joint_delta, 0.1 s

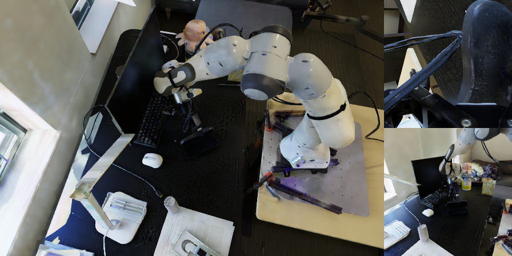R joints 8 42 -22 -105 42 89 104, 447 41 85, -53 63 -57, 37 -43 -82, 87. Camera 377 529 1102, 9 -45 -89, -98 -21 1

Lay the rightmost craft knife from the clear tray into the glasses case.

R548418473449451564513501
